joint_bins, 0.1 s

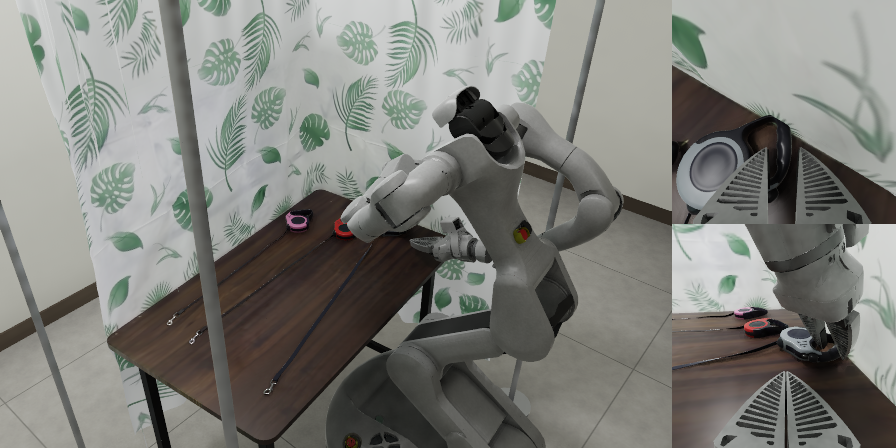R joints -124 3 -2 -119 -1 22 -7, 247 -252 40, 92 -13 -38, -14 -99 0, 0. L joints 9 -14 78 -78 -79 57 49, 328 -356 35, 27 -45 -85, -85 -53 1, 37. Camera -562 1275 1283, 49 -66 -56, -81 -59 0

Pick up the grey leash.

128 128 128 128 128 128 128 0 128 128 129 129 129 127 127 80
